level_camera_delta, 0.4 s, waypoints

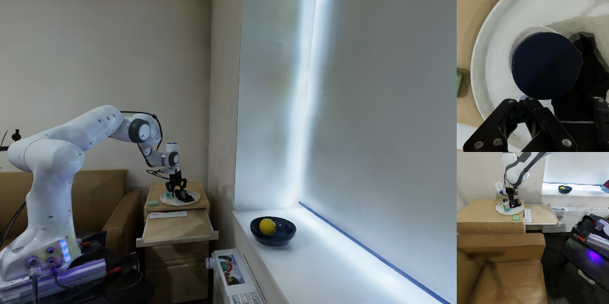R -322 505 1419, 6 99 11, 83 -11 54, 50. Camera 586, 0 15 99, 100 -2 0

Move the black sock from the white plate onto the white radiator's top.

R502502506504499500499
